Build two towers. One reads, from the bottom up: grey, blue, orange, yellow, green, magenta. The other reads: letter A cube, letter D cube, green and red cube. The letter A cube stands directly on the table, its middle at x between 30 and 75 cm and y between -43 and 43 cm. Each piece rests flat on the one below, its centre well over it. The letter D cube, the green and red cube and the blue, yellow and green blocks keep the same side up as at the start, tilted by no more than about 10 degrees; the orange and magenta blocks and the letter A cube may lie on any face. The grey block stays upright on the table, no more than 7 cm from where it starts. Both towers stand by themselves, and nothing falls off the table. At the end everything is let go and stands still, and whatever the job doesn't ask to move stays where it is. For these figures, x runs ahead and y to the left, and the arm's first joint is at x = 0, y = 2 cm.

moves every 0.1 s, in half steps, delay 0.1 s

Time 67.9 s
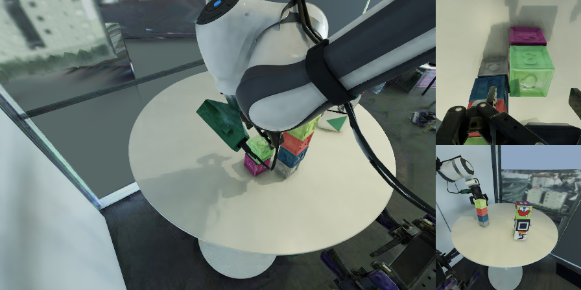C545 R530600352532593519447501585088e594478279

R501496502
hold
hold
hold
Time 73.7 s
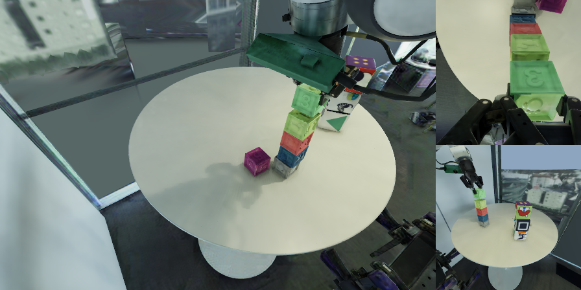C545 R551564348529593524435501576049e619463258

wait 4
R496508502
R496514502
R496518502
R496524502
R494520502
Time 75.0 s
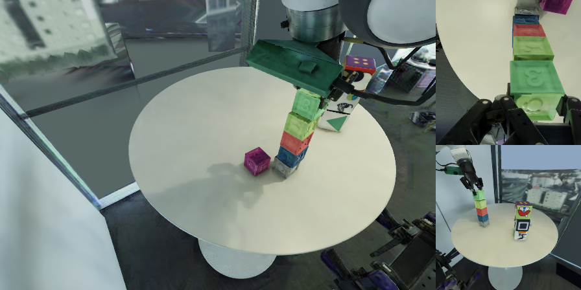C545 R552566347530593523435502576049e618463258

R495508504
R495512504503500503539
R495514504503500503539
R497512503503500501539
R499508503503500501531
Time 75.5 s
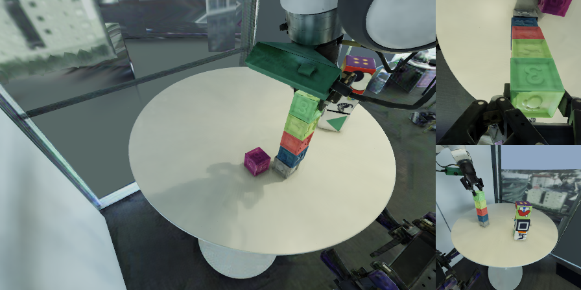C545 R551567347529593523434502575057e618463259

R501488502503502501523
R504472500503502501514
R504436500503502501505
R504402498
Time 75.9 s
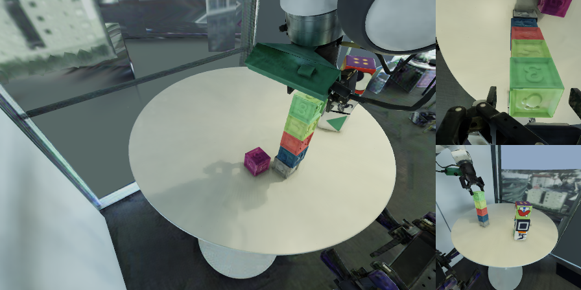C545 R551567348528593523434501575088e618463258

R499358498502504499500
R491330495
R472328496499504498500
R457340501498504496500
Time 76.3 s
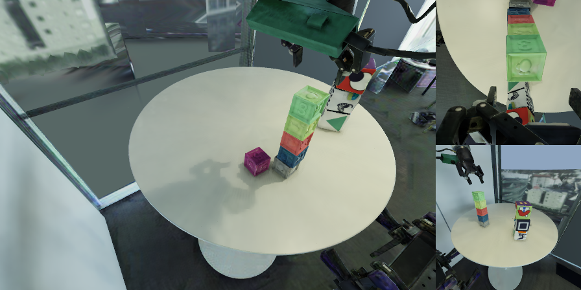C545 R550549348529593525436499577088e621462256

R437388505497504497500
R422430511496504495500
R419500514496506495500
R421550518496508495500
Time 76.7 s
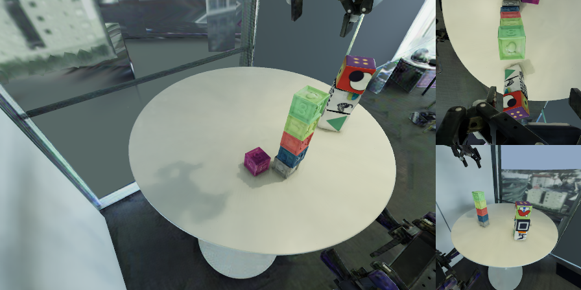C545 R544531348528592526437497578088e620462255

R433608515496512495500
R443642515498514494500
R453662513500514496500
R463672511503514497500
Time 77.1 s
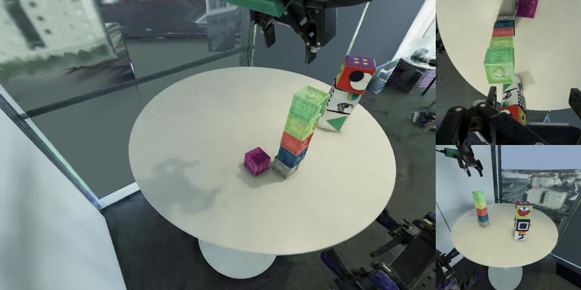C545 R534546349531593522440501580088e609466264

R475674508505512496500
R484672509507512497500
R490670508507510497500
R492670508507510497500
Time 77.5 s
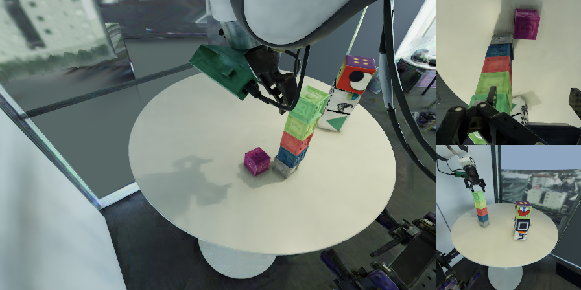C545 R530574350533593518446503584088e601472272

R497662508507508497500
R498654510509508496500
R498628510509506496500
R496608510507504497500
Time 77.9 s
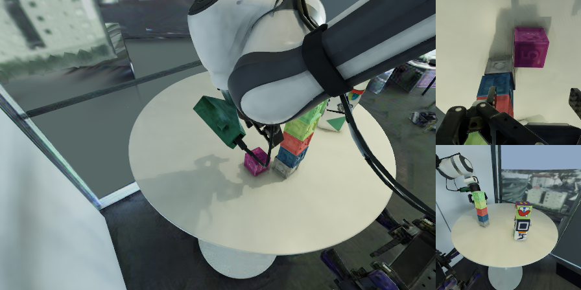C545 R529599349534592517450503586088e593479279

R496574510507502497500
R496548512508500499500
R495520515510500498500
R494504516510498498500
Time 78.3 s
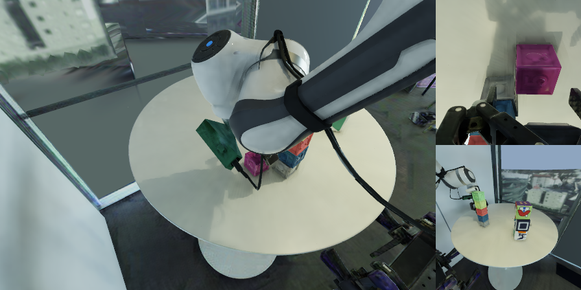C545 R530612349535592516451504587088e589484282

R495496513508498499500
R495494513508498499500
R495494513508498499500
R496494512507500497500
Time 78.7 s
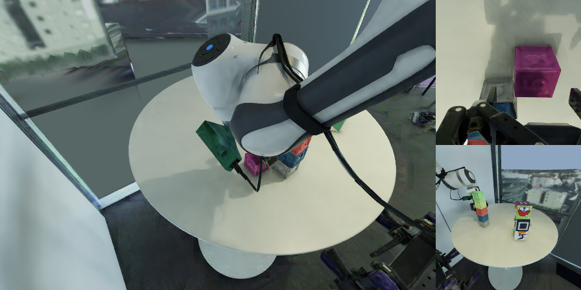C545 R529613349535592517451503587088e588484282

R498494510506500498500
R497496508
R500498504
hold
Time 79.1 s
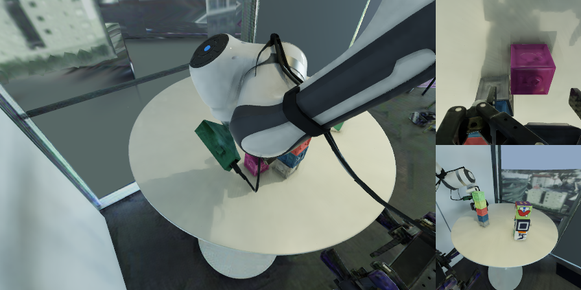C545 R529612350535592519450501587088e588485282

hold
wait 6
R499514498
R499528498500498500500
R499548498
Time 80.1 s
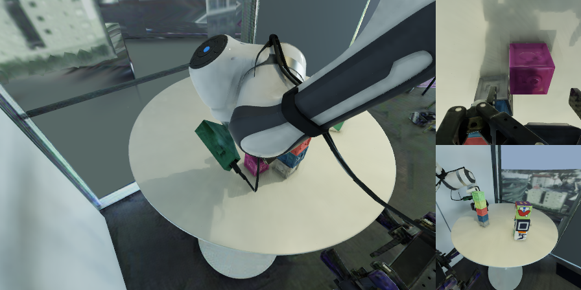C545 R529613351536591520451501587088e587485282

R496560500
R492558501
R491550504
R492530506502498504460
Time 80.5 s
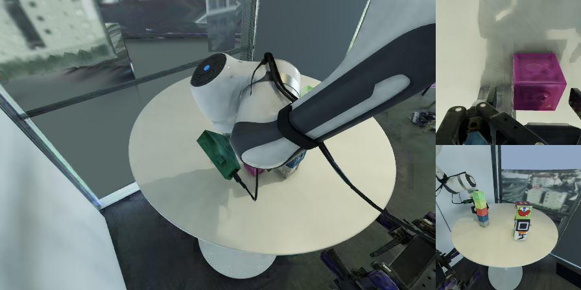C545 R530620350537591519450502587088e585488284

R492516506502498504460
R492504506502498504460
R491500504502498506460
R491500504502498504460
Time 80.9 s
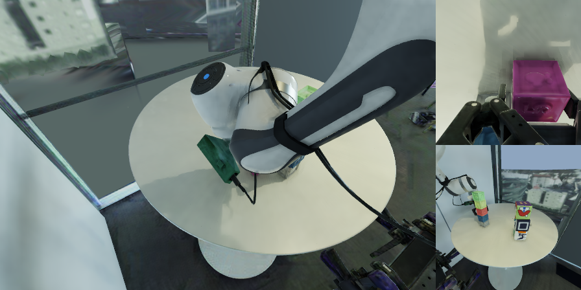C545 R530623350537591519450502587062e584490285

R493502503502498504460
R494502502502500504460
R494504502502500504460
R494490502502500504460
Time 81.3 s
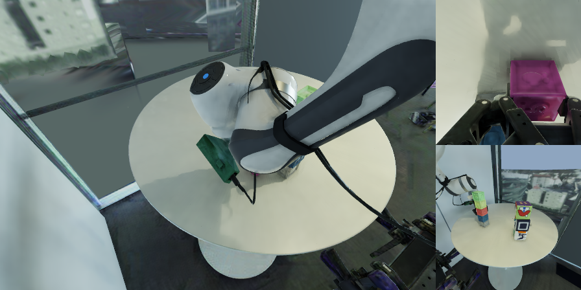C545 R529623350537591519450502587051e583490284

R494476502502500504460
R486446502
R480414500
R477368497498498501490
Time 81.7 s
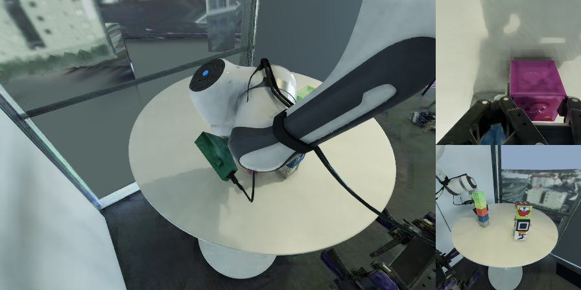C545 R527621352535591521450499587050e584489284

R479334491497496497490
R491310484494492496490
R502300478492490497490
R511300474490488498490
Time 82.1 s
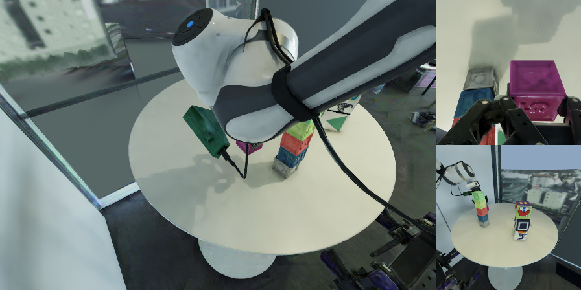C545 R522603354534591524449496586050e587484280

R515304474490486496490
R517310473490486496490
R515314474488484496490
R523330471488486496490
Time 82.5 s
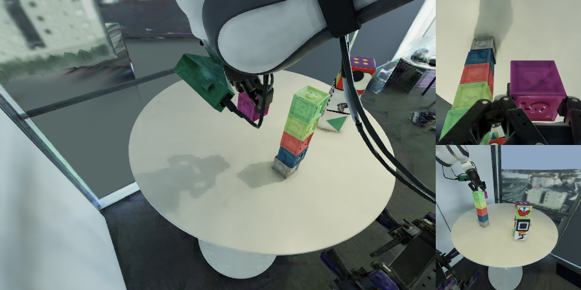C545 R522570355533590527444496583050e596475272

R532344472488486496490
R562382468488486496490
R589414465488488496490
R625456461488488496490
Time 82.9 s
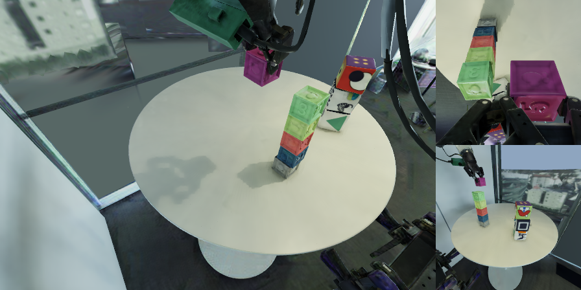C545 R525548354532590529439496579050e603470267

R654486458490490496490
R646520456490490498490
R628540458492490501490
R588548461492490501490
